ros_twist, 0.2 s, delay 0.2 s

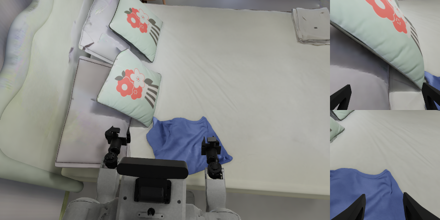R 438 -253 224, 91 6 -41, 11 -99 10, 47. L 452 246 232, 93 -1 -36, -1 -100 -2, 89. Camera 53 -29 1434, 41 3 -91, 8 -100 1

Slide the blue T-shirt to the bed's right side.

right_twist: {linear: {x: -0.037, y: -0.038, z: -0.028}, angular: {x: -0.42, y: 0.19, z: 0.37}}
right_gripper: {position: 0.050}
left_twist: {linear: {x: 0.001, y: 0.000, z: 0.003}, angular: {x: 0.00, y: 0.00, z: 0.00}}
left_gripper: {position: 0.089}
